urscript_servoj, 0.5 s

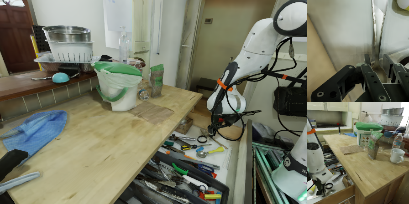R joints -25 22 -13 -152 31 173 -33, 278 -285 -159, -1 -1 -100, 58 81 -1, 28. Camera 465 538 423, 22 -87 -45, -96 -27 6
servoj([-0.4373, 0.3783, -0.2342, -2.6556, 0.5324, 3.0254, -0.5723])
rq_move(175)

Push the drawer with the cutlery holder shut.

servoj([-0.1265, -0.2077, -0.6745, -2.7790, -0.2803, 2.6107, 0.0547])
rq_move(176)
